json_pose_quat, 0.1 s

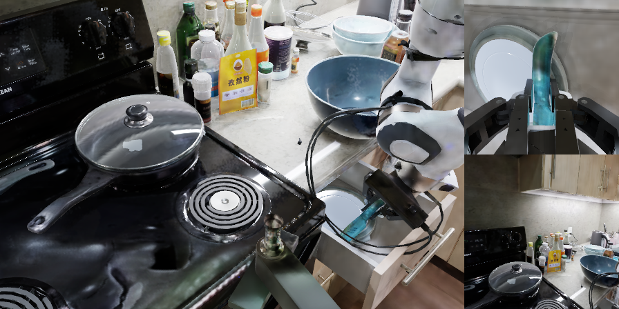R 449 -135 -94, 38 7 -92, -91 -13 -38, 23. Camera 82 571 667, 61 -48 -63, -62 -79 0
{"arm": {"position": [0.449, -0.135, -0.094], "rotation": [0.151, -0.742, 0.641, -0.124], "gripper": 0.023}}

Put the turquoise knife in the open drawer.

{"arm": {"position": [0.438, -0.141, -0.103], "rotation": [0.124, -0.739, 0.652, -0.119], "gripper": 0.000}}
